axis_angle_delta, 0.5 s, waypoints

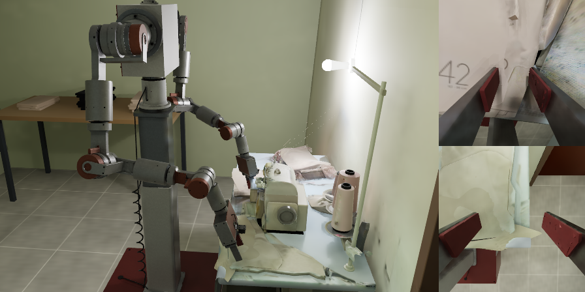R 388 -449 87, 38 1 -93, 1 -100 0, 80. L 418 156 37, 24 -14 -96, 38 -90 22, 38. Base. Camera 442 -1639 903, -10 93 -34, 99 10 0

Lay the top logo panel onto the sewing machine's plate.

right position: 0.0 0.0 0.0; rotation: -0.37 0.18 -0.91 0.1; gripper: 8.0
left position: -0.1 0.5 -1.0; rotation: 0.91 0.40 -0.06 1.0; gripper: 1.4
base: 0.0 0.0 0.1
